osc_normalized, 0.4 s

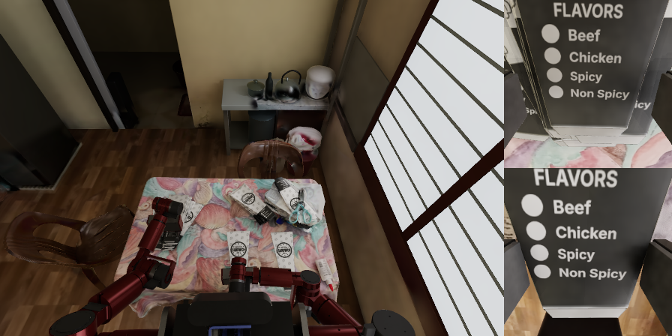R 281 -4 47, 2 0 -100, 5 -100 0, 63. L 523 357 54, -3 3 -100, 2 -100 -3, 73. Camera -53 -28 1258, 64 -3 -76, -2 -100 2

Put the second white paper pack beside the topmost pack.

[-0.002, -0.049, -0.024, 0.002, 0.001, 0.014, -0.54, 0.000, 0.000, 0.000, 0.000, 0.000, 0.000, -0.84]
